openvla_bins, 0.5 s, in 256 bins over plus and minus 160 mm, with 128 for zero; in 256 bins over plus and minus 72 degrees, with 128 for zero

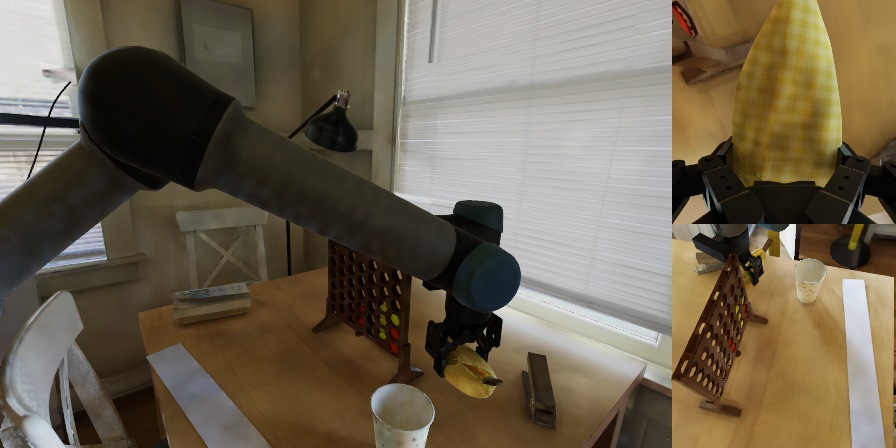R 228 261 601, -2 97 23, 96 -5 27, 75. Camera 466, 1 -97 -23

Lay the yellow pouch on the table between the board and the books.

126 83 104 128 182 140 107
